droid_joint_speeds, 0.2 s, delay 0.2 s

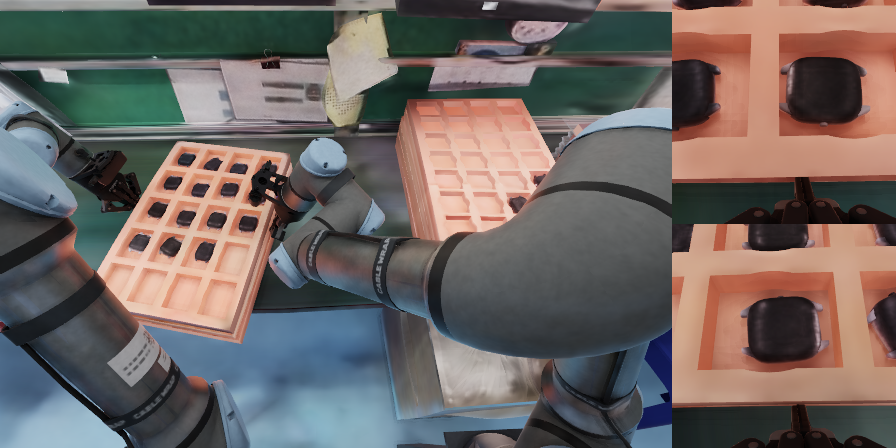R joints -45 -119 -106 -23 104 -30, 523 126 71, 9 43 -90, 98 -21 0, 0. L joints -54 -126 -85 -79 73 140, 605 479 55, -10 -43 -90, -98 21 1, 0. Camera 82 -2 768, 54 -3 -84, -4 -100 2

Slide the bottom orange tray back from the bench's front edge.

[0.07, -0.05, -0.20, 0.27, -0.03, 0.07, 1.00, 0.10, 0.03, -0.17, 0.12, 0.04, 0.10, 1.00]
